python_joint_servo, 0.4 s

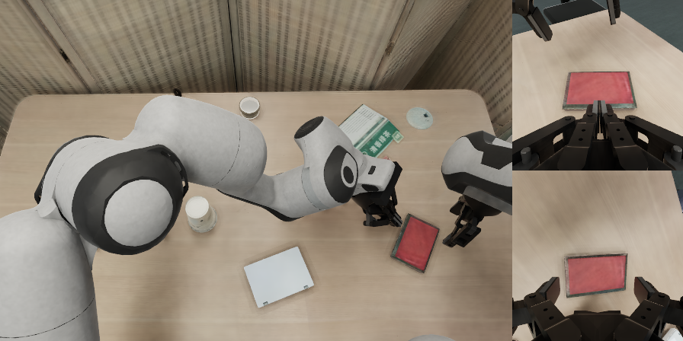R joints -79 -1 53 -147 3 131 45, 347 -414 113, -22 12 -97, -86 46 25, 85. L joints -1 50 -49 -111 -31 153 65, 374 -306 71, -36 -67 -65, -88 47 0, 1. Camera 121 -3 880, 42 2 -91, 2 -100 -2
right.servo_j([-1.373, -0.026, 0.930, -2.560, 0.044, 2.295, 0.793])
right.gripper.move(0.085)
left.servo_j([-0.016, 0.878, -0.863, -1.942, -0.544, 2.677, 1.142])
left.gripper.move(0.001)

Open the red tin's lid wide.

right.servo_j([-1.360, 0.073, 0.918, -2.597, -0.200, 2.378, 1.011])
right.gripper.move(0.040)
left.servo_j([-0.039, 0.915, -0.850, -1.926, -0.540, 2.698, 1.154])
left.gripper.move(0.000)
